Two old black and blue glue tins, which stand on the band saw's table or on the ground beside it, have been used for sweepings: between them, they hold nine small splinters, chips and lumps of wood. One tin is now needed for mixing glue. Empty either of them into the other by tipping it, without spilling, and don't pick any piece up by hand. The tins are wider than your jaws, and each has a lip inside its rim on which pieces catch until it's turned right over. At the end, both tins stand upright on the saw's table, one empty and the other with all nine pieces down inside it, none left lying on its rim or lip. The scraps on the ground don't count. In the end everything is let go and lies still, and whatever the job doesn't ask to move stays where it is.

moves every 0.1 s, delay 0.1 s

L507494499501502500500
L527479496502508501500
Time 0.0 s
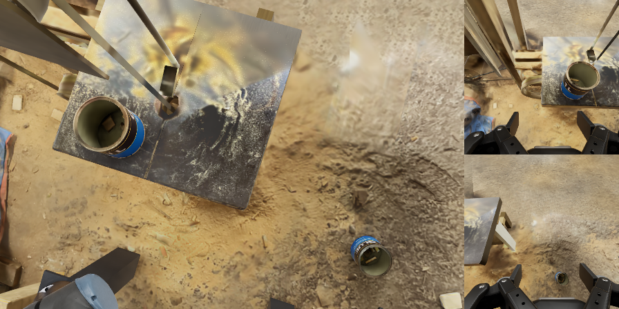C584 R551673189516586549595500468087 L374678245513588546596500473087

L555457488504517503500
L585433476507526504500
L608415460509534504500
L590429463508529504500
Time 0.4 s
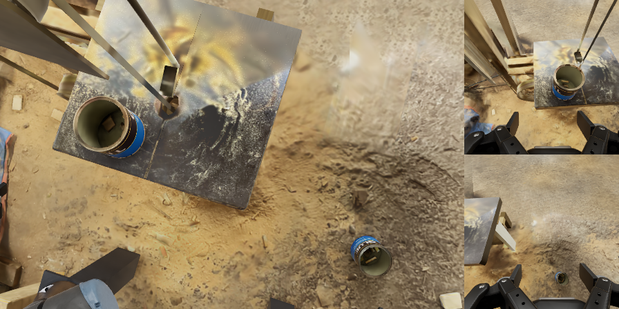C584 R551673189516586549595500468087 L385669242517587547593502462087

L595424449509531503500
L591424439509531503500
L570441449507525502500
L564444445507523501500
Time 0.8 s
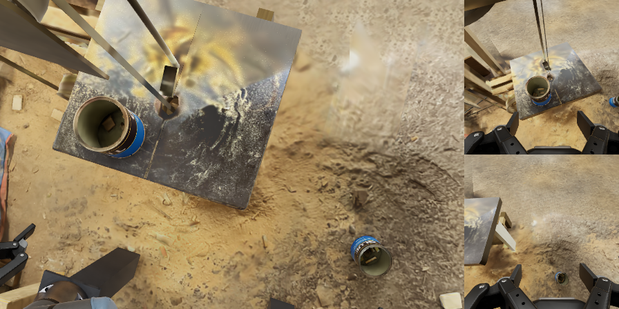C584 R551673189516586549595500468087 L408651231527584547580508440087

L548457454505518501500
L533469466504513500500
L520480478502508500500
L510489488501505500500
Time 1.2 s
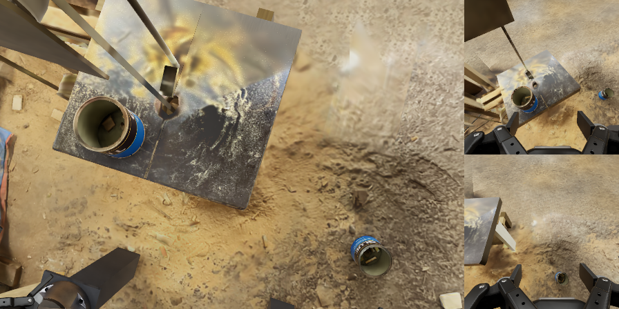C584 R551673189516586549595500468087 L420640219534582546569512428087

L505494494
L503497497
L502498498
hold
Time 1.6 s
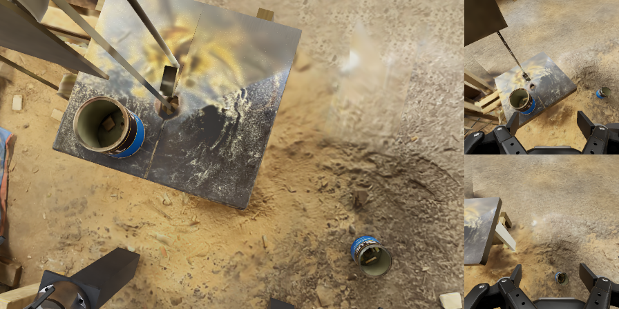C584 R551673189516586549595500468087 L422638217536582546567512426087

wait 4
R501501502
R503506506498500500500
R506513514495501500500
R512523523491502499500
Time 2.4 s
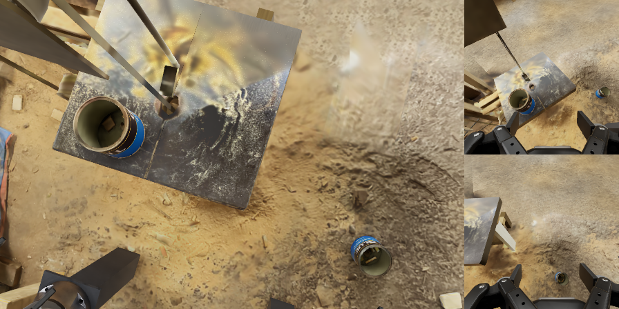C584 R551673190516586548595500468087 L423638217536582545566512426087

R517534532488503499500
R524546540484504500500
R531560545481504500500
R539575549478505501500
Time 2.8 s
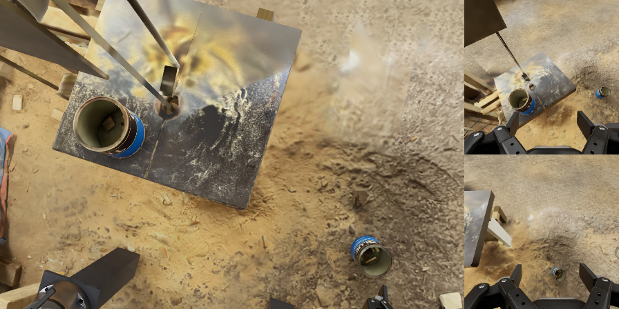C584 R554681196517590540594497467087 L423638217536582545566512426087

R547591550475505502500
R555607548473506504500
R544587535479505503500
R549599530477505505500
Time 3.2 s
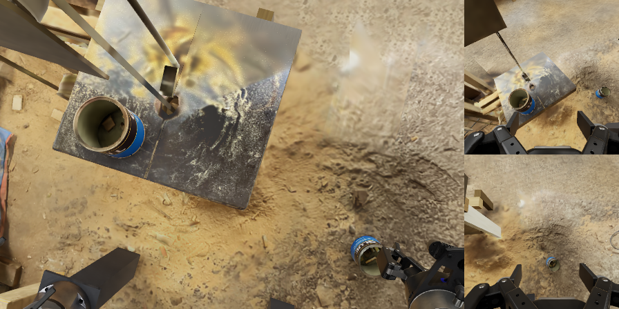C584 R565701208517596520593491464087 L423638217536582545566512426087

R554612523476505506500
R544592516481504505500
R551610509478505507500
R555627500476506509500
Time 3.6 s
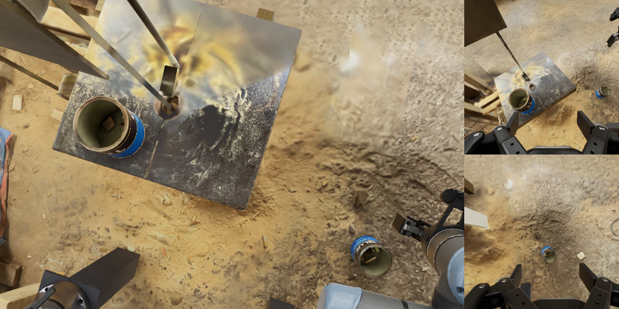C584 R577725214513599501592489462087 L422638217536582545566512426087

R544605497481505508500
R549624487479506510500
R549639474477506512500
R539613476482505510500
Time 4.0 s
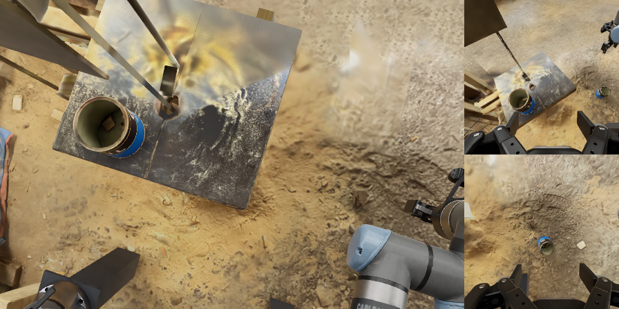C584 R588752213505598483591489460087 L422638217536582545566512426087

R540629463480506512500
R528595470486505510500
R528612457484506512500
R526628443482507514500
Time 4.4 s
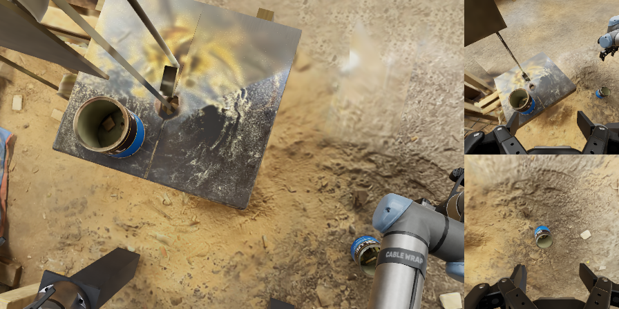C584 R597781205495595468590491458087 L422638217536582545566512426087

R520605451485505512500
R516618438484506514500
R510622428484507515500
R506597441487506512500
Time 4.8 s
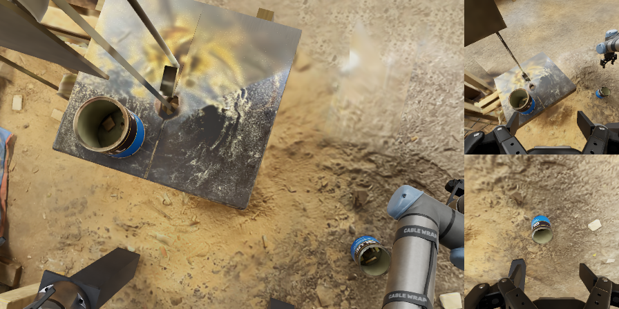C584 R602808193483588456589495454087 L422638217536582545566512426087

R500602432487506513500
R494601427487506514500
R489603421487506515500
R490580437490505512500
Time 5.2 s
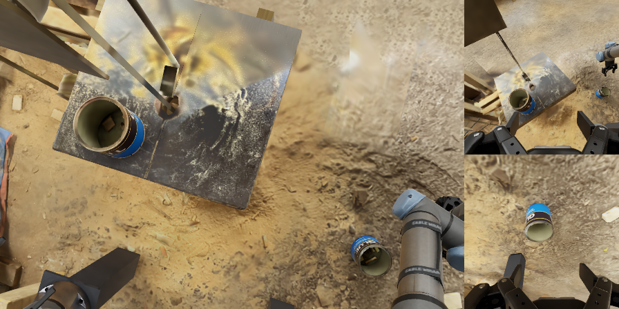C584 R602833177471580448587500450087 L422638217536582545566512426087

R487573439491505511500
R485563445493505510500
R485555451494504508500
R487543461495504507500
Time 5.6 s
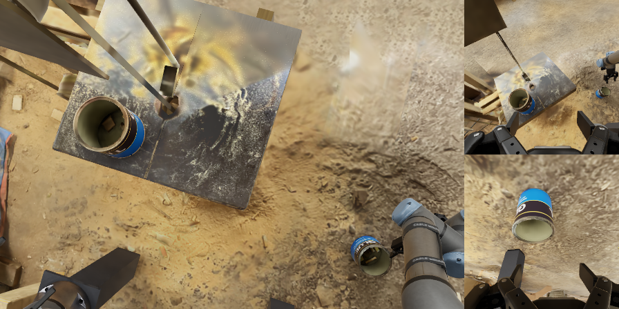C584 R599852162461573443585504447087 L422638217536582545566512426087

R491529473497503504500
R495517484498502503500
R497509491
R499505496
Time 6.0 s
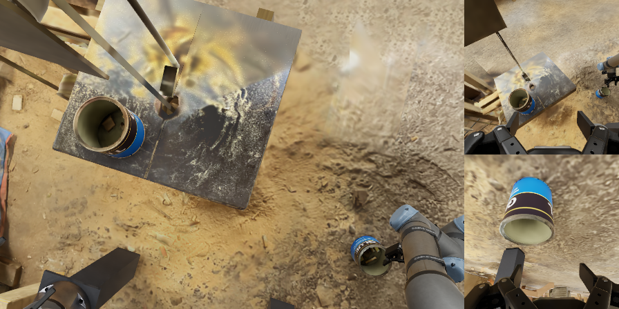C584 R596860154456569442583506444087 L422638217536582545566512426087

R500502498
hold
hold
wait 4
R500506499500500499460
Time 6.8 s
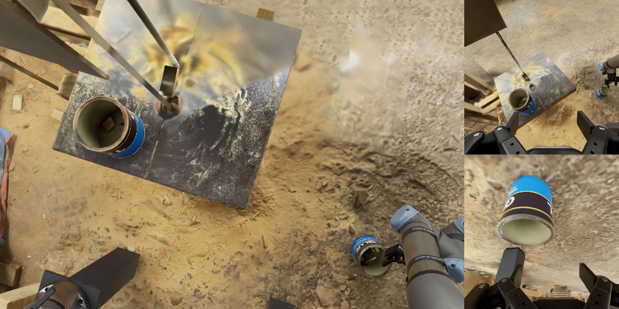C584 R596861153455568442583507444087 L422638217536582545566512426087

R500512497500500499460
R500512497500500499460
R499515496
R498517495499500499467
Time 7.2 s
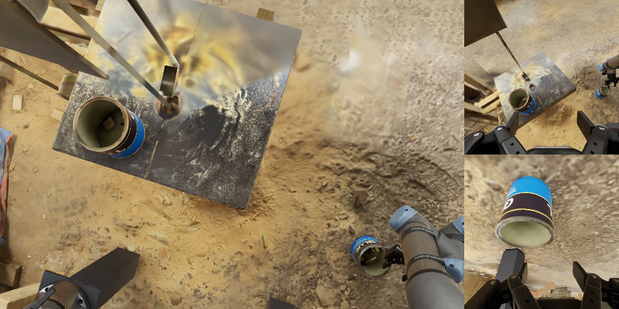C584 R595863153455569442583507444064 L422638217536582545566512426087

R498515496499500499483
R497517495499500499492
R497518495499499499492
R497515496
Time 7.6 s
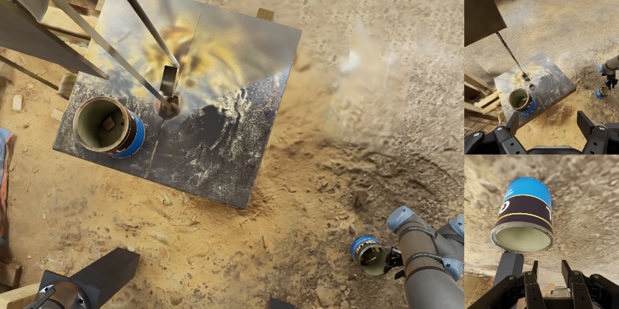C584 R595866152456568442582506444039 L422638217536582545566512426087

R496517495
R496518495
R496515496
R496517496
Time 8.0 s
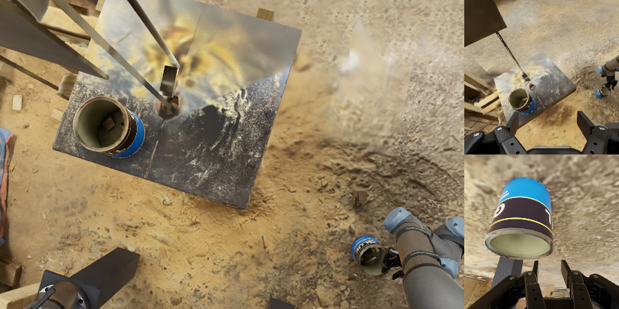C584 R594870150456568442583505444039 L422638217536582545566512426087

R495518496
R496515497
R495516496
R495518496
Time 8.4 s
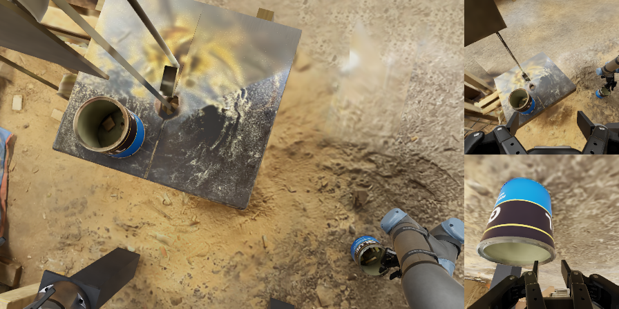C584 R593874149456568442583505444039 L422638217536582545566512426087

R496515497
R496517496
R495518496
R496515496
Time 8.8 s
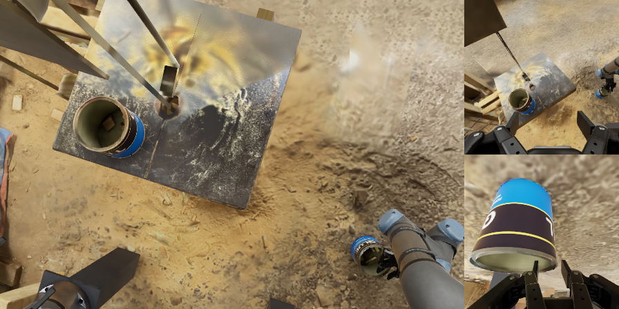C584 R592878148456568442583505444039 L422638217536582545566512426087

R495516496
R495518495
R496515496
R497511498500500500461
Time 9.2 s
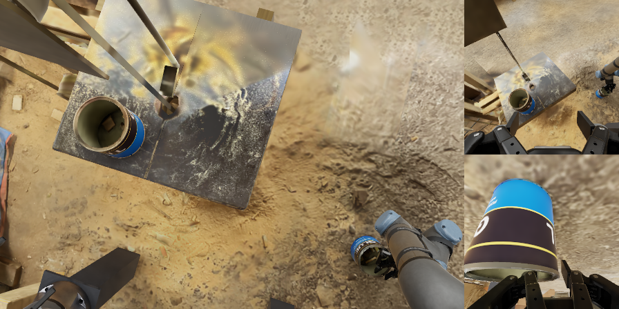C584 R591882147456568442583505444039 L422638217536582545566512426087

R498507499500500500461
R499504500500500500461
R499502501
R499501501500500500476
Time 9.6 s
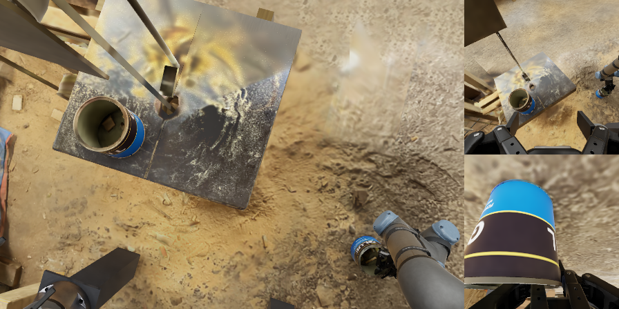C584 R590884146456568442583505444022 L422638217536582545566512426087

R500501500500500500480
R500501500500500500480
R500501500500500500480
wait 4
R500495499
R500489499
R500483499
R500477499
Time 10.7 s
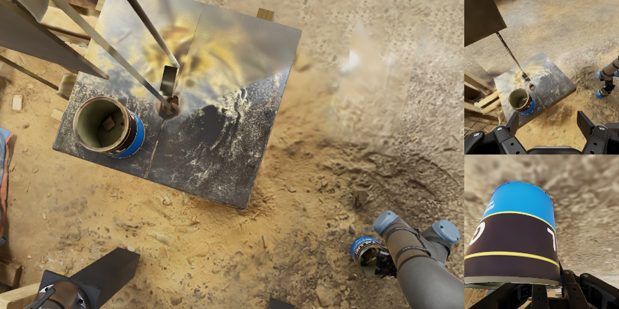C584 R590884146456568442583505444019 L422638217536582545566512426087

R501474499500500500481
R501473499500500500483
R502479499500500500483
R502479499500500500483
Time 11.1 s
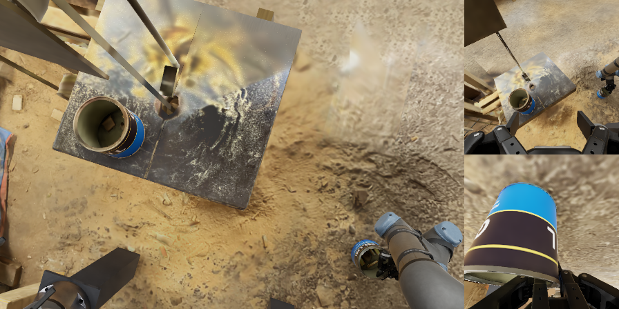C584 R590879146456568442583505444017 L422638217536582545566512426087

R502478499
R502476499
R501474499
R501479499
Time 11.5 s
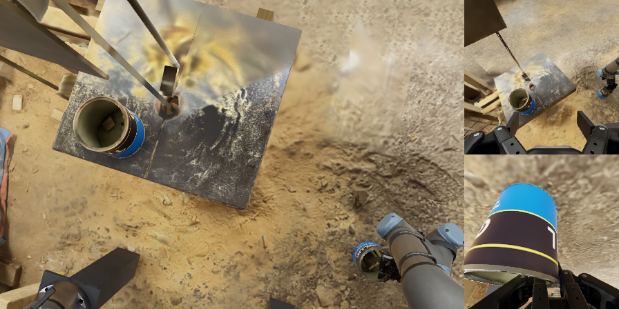C584 R590874146456568442583506444017 L422638217536582545566512426087

R501485500
R501490500
R501494500
R501496500
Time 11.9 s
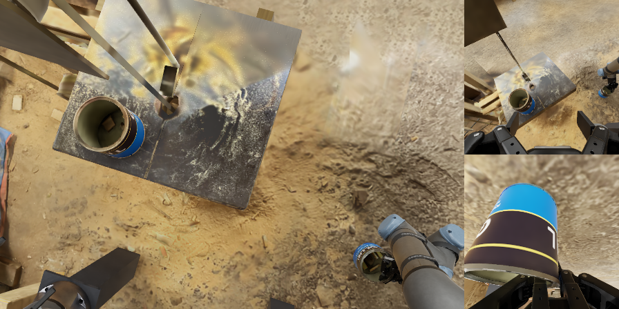C584 R590870145456568442583506444017 L422638217536582545566512426087

R501497500
R501498500
hold
hold
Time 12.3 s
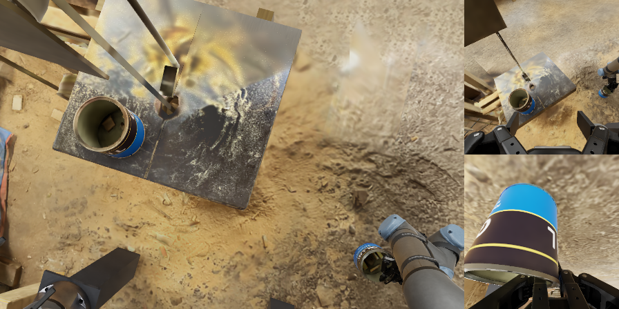C584 R591869145456568442583505444017 L422638217536582545566512426087

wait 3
R500498502500499499490
R502491509501496499490
R503481519502491498490
R505467533503485497490
R505452547505478496490
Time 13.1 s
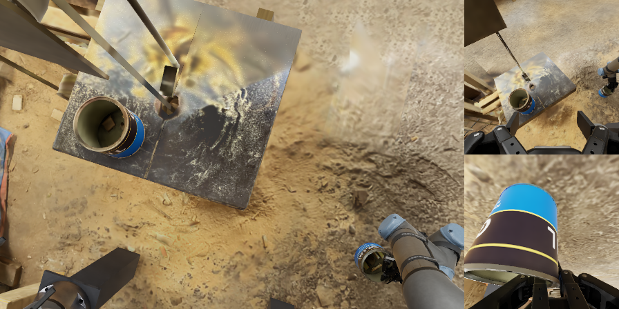C584 R591867147458569441584505446017 L422638217536582545566512426087

R503436560506472496490
R499421572507465495490
R492407582508460494490
R491425566506467495490
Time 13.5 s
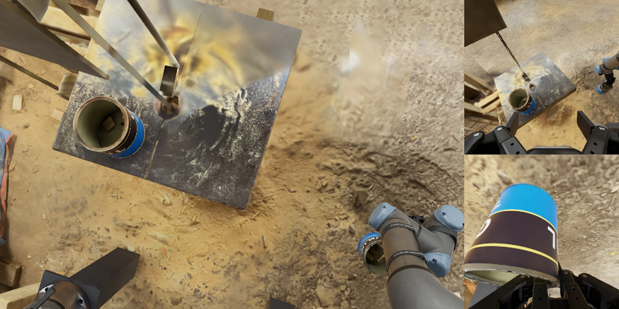C584 R593853160474573437594504466017 L422638217536582545566512426087

R483415571507464495490
R474405575507459494490
R476423560506467495490
R466408567507461494490
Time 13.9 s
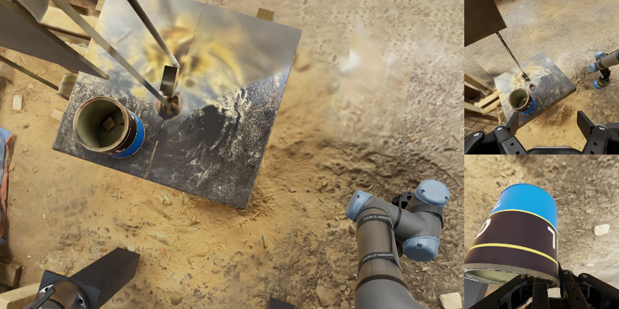C584 R591833177497577437600500496017 L422638217536582545566512426087

R455397570508456493490
R461416556507463495490
R449402559508457493490
R438392558508452492490
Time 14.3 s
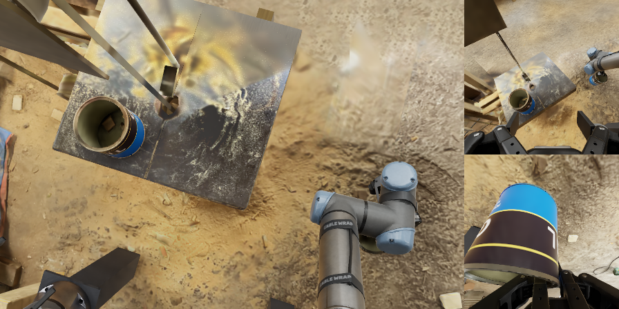C584 R583811193521580444596495528017 L422638217536582545566512426087

R448412545507461494490
R436401545508455493490
R427394540509451492490
R440415530507460493490
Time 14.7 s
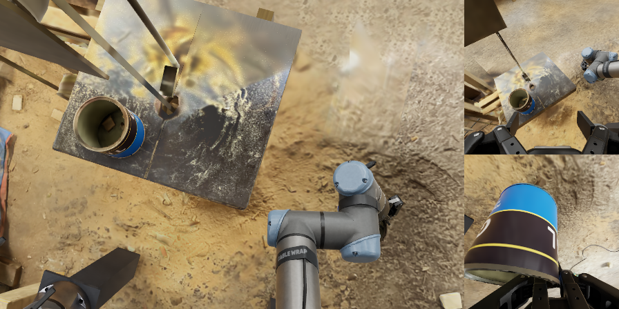C584 R570787205543581461580487559017 L422638217536582545566512426087

R431406526508455491490
R425403520509451490490
R417395515511446489490
R433417510509456491490
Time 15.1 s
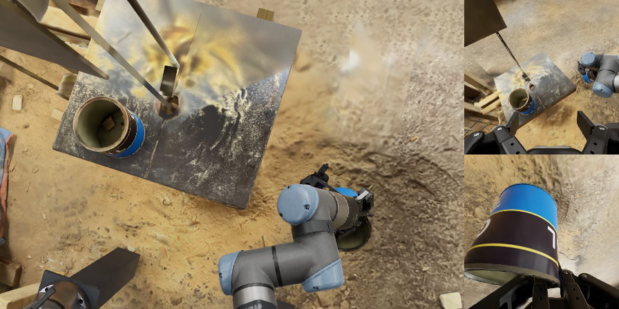C584 R554764213559579486551477583017 L422638217536582545566512426087

R432418504511454491490
R433421498512453490490
R430420494513450489490
R429422490515448489490
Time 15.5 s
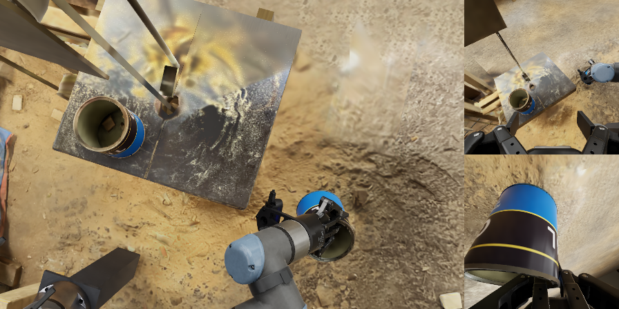C584 R537743215565574517513467594017 L422638217536582545566512426087

R432428487516449489490
R436437486516451489490
R441447486517454490490
R446456486516457491490
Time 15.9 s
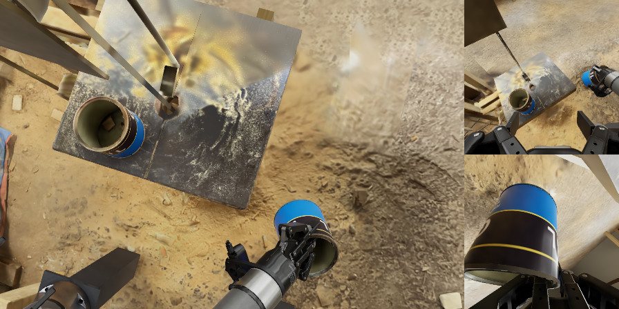C584 R521725213557564552471457585017 L422638217536582545566512426087

R451464487516461492490
R456472489515465493490
R461478490514469495490
R466483492512474496490
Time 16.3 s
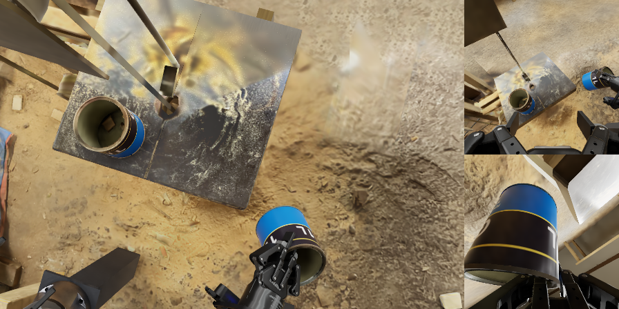C584 R509716210539552576442450564017 L422638217536582545566512426087

R471487494510479497490
R476491495508483498490
R482494497506488498490
R488496498504492499490
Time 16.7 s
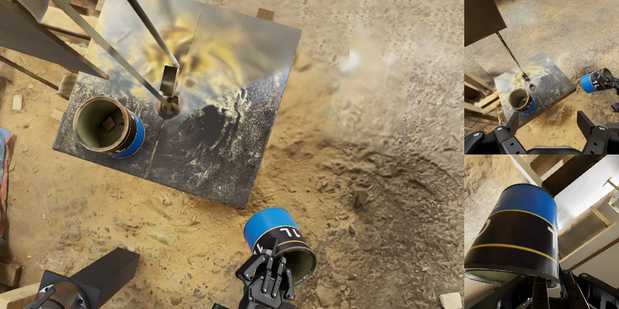C584 R502712209526544586429448548016 L422638217536582545566512426087

R493498499503495499490
R495498500
R497499500
R498499500
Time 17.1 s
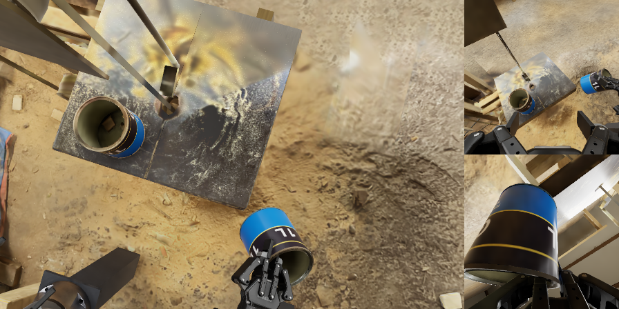C584 R501712208522542588427447543016 L422638217536582545566512426087

R498499500
hold
hold
hold
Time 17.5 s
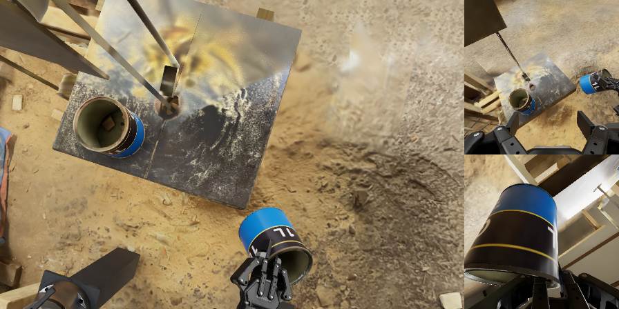C584 R500712208521541589426447542016 L422638217536582545566512426087

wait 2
R499499500
R496496501499501502490
R491491503499501503490
R484484505499500505490
R477477508500500508490
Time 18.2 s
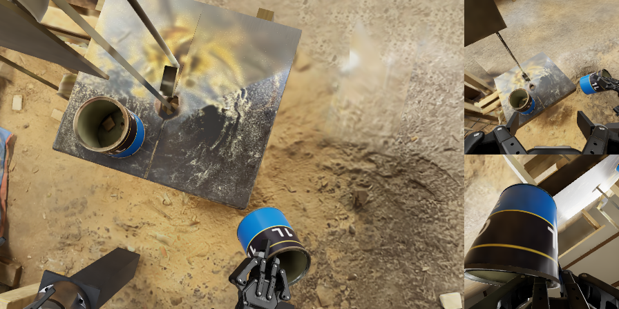C584 R499711209521541589427446542016 L422638217536582545566512426087

R470471511500500510490
R462465514501499512490
R454460518501499513490
R446456521501498515490
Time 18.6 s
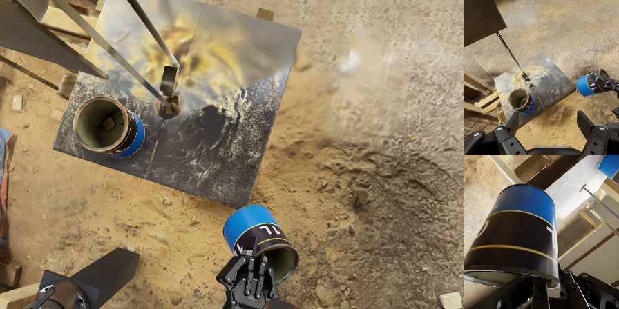C584 R492704211517542589431441542016 L422638217536582545566512426087

R439453525502498516490
R432451529503497518490
R427450534504497519490
R422451538505497520490
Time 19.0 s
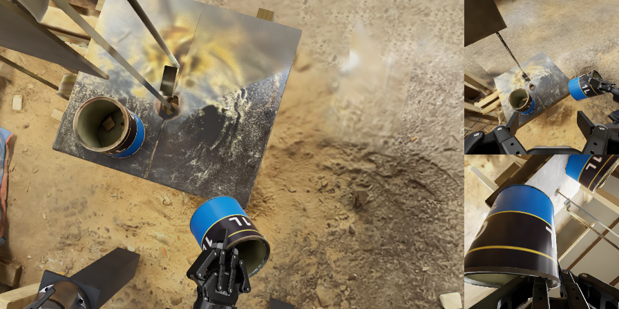C584 R478694217510543590438432539016 L422638217536582545566512426087

R419452542506496520490
R417455545507496520490
R417458548508495520490
R418462551510495520490
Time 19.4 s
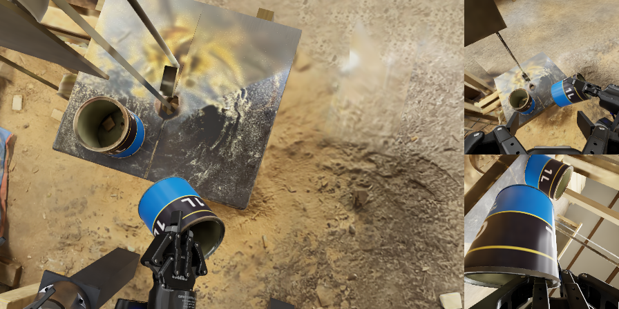C584 R459682227501539592449421534016 L422638217536582545566512426087

R420467552511495520490
R423472553512495520490
R428478553513496519490
R434484553514496518490
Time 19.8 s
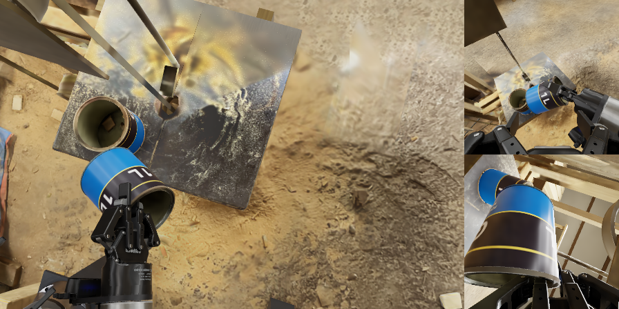C584 R440674240491530595462411525016 L422638217536582545566512426087

R441490551514496517490
R448495549515497516490
R455500545515497515490
R462503541514497514490
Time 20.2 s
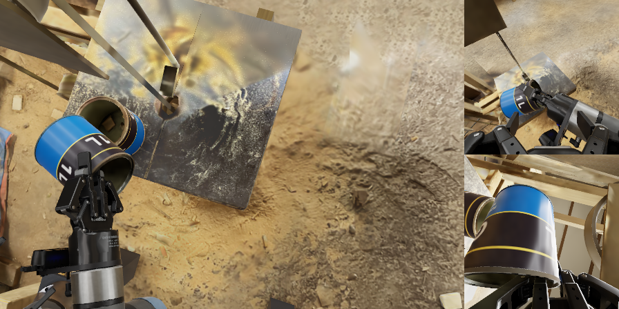C584 R425671252485517597474404513016 L422638217536582545566512426087

R468506537514498512490
R475508532513498511490
R480509528512499509490
R486509523510499508490
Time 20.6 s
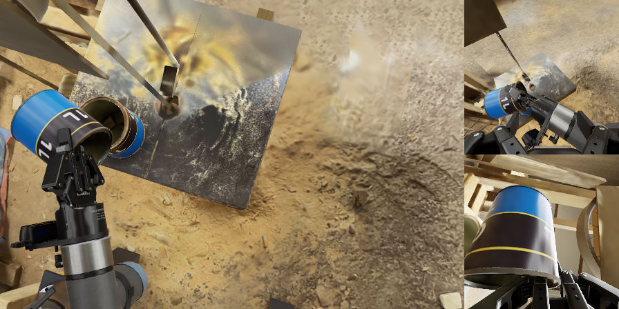C584 R417672261482504598484401501016 L422638217536582545566512426087

R490508518508499506490
R494506513506500504490
R497504508504500503490
R499502505
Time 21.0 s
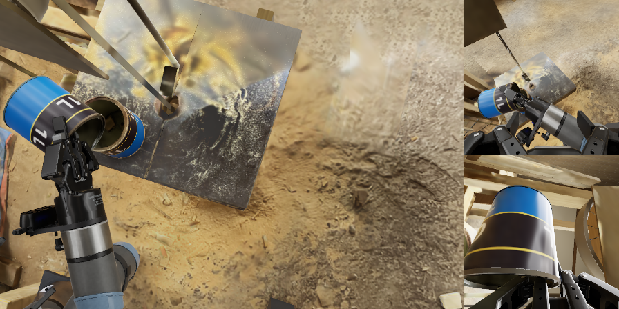C584 R414675266481496598489401494016 L422638217536582545566512426087

R500500503
R501500502
R501499502
hold
